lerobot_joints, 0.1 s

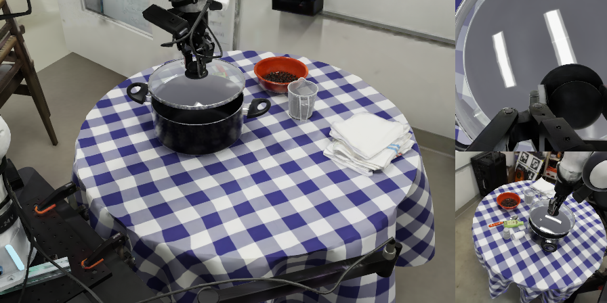R joints 8 18 3 -114 -3 132 15, 595 113 194, -1 0 -100, 2 100 0, 45. Camera -136 -839 884, 52 59 -62, 75 -66 0
{"j1.pos": 7.6, "j2.pos": 17.8, "j3.pos": 3.5, "j4.pos": -113.8, "j5.pos": -2.7, "j6.pos": 132.0, "j7.pos": 14.9, "grip.pos": 54}

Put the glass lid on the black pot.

{"j1.pos": 7.6, "j2.pos": 18.5, "j3.pos": 3.5, "j4.pos": -114.1, "j5.pos": -2.7, "j6.pos": 133.2, "j7.pos": 14.8, "grip.pos": 6}
